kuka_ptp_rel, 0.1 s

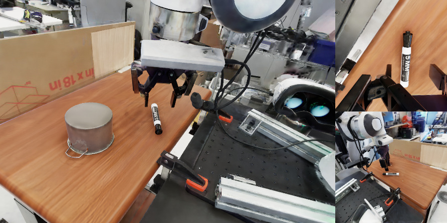R joints 6 10 -1 -151 -22 164 78, 431 41 66, 6 -8 -99, 79 61 0, 61. Camera 254 402 315, 32 -76 -56, -87 -47 15

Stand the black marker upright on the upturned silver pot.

PTP_REL {A1 0.22, A2 1.42, A3 -0.45, A4 0.28, A5 -1.36, A6 1.06, A7 1.23}
GRIP(60.2)
